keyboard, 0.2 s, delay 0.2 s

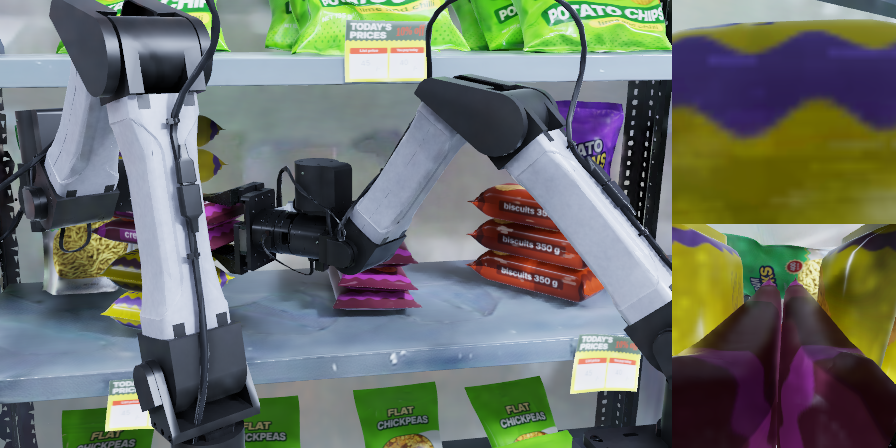R -178 244 997, -90 0 44, 0 100 1, 69. L -262 179 988, 38 5 92, 92 -7 -38, 72. Camera 396, 0 24 97, 100 0 0

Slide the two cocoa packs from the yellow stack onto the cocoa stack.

R> r1 x42 L> x41
